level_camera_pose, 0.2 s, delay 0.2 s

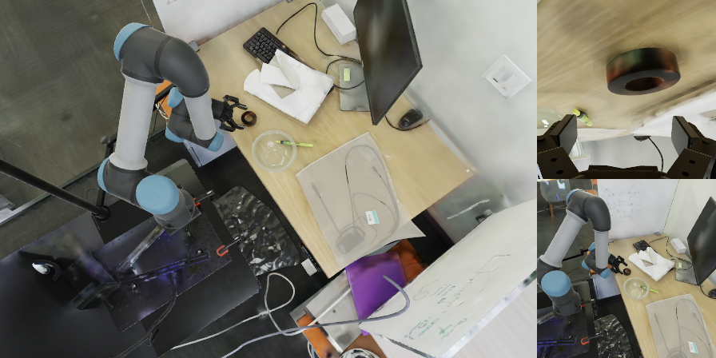R -101 1249 666, 85 53 -1, 9 -13 99, 74. Camera 1309, 0 95 31, 100 0 0
R475812416585553499509487599074

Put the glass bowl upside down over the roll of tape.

R479808411586547481540460583038
